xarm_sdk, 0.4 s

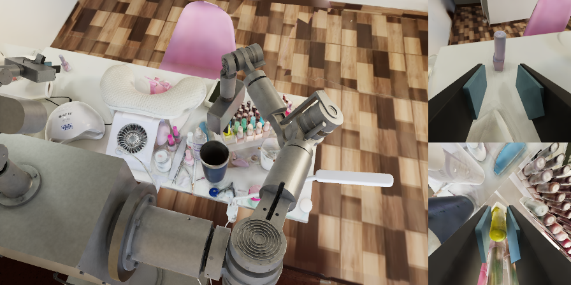R 458 -233 151, 0 0 -100, 96 -27 0, 16. L 611 504 68, 75 -14 -64, -18 -98 0, 35. Camera -119 -345 1049, 49 13 -86, 25 -97 0
right.set_servo_cartesian([458.5, -232.9, 151.5, -179.8, 0.3, 74.2])
right.set_gripper_position(166)
left.set_servo_cartesian([610.7, 503.6, 68.4, 179.7, -50.0, -10.3])
left.set_gripper_position(365)

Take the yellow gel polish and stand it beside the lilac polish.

right.set_servo_cartesian([458.2, -232.5, 167.8, -179.8, 0.5, 74.2])
right.set_gripper_position(60)
left.set_servo_cartesian([609.4, 501.9, 85.0, 179.5, -50.2, -9.8])
left.set_gripper_position(356)
